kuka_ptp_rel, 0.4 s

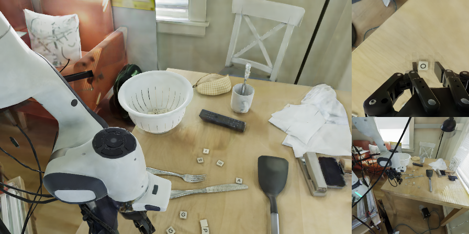R joints 10 11 -19 -159 21 170 -32, 362 -85 34, 1 1 -100, -8 100 1, 36. Camera 318 -369 680, 36 63 -69, 85 -53 -3

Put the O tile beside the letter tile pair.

PTP_REL {A1 -1.62, A2 1.38, A3 2.02, A4 0.33, A5 0.90, A6 1.23, A7 -0.66}
GRIP(35.7)
